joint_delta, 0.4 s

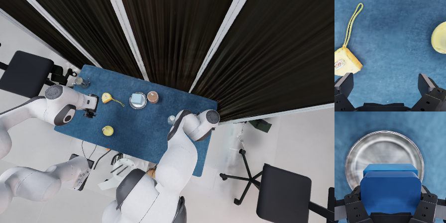R joints -8 29 -12 -116 10 142 7, 564 -451 73, -1 1 -100, -98 -20 1, 59. L joints 4 -7 -8 -149 -2 142 30, 432 222 166, 0 0 -100, -98 -21 0, 85. Camera 418 -278 1002, 17 6 -98, 33 -95 0

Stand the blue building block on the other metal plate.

R494546507525507530495460 L500500500500500500500501
